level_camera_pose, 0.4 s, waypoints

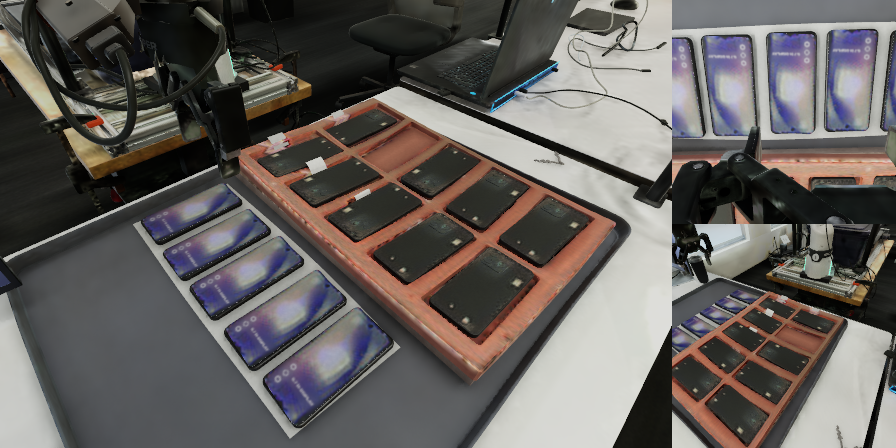R -138 248 365, -3 100 -2, -65 0 76, 87. Camera 466, 1 69 72, 100 -2 0
R465562341497600498435500576087

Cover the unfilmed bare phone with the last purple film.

R466561345500600500434500575088
